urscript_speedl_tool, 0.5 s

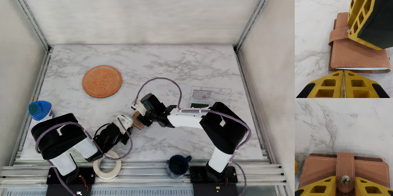R -20 911 436, -48 79 38, 56 -6 83, 20. L -71 924 393, 52 47 72, 80 3 -60, 0. Camera 944, 1 86 51, 100 -1 0

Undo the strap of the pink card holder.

speedl(in_tool([0.000, -0.003, -0.002, 0.00, 0.00, 0.00]), a=5) # right
rq_move(234) # right
speedl(in_tool([0.010, 0.010, 0.020, 0.01, 0.01, -0.01]), a=5) # left
rq_move(255) # left
